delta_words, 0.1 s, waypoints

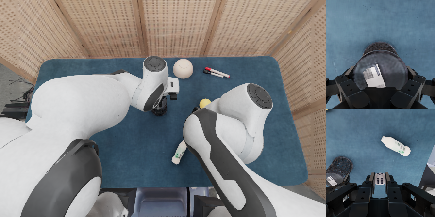R 96 657 154, -34 94 -1, 2 0 -100, 17. L -28 796 321, 0 100 0, 3 0 -100, 81. Camera 880, -1 94 34, 100 1 0

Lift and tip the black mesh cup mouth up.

R right 0 tipaway 0 close 17 L left 2 up 22 near 4 tipaway 0 close 40
